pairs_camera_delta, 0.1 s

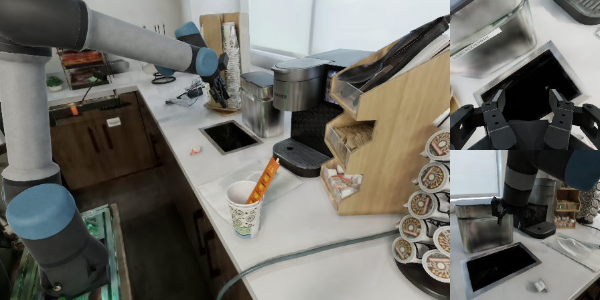R 1 -194 989, 45 69 56, -11 67 -74, 59. Camera 497, -9 -86 -50

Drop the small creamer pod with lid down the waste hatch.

position x=-57 y=+76 z=-7 rotation rx=-9.9 ry=-16.2 rz=+1.6 grip=+1
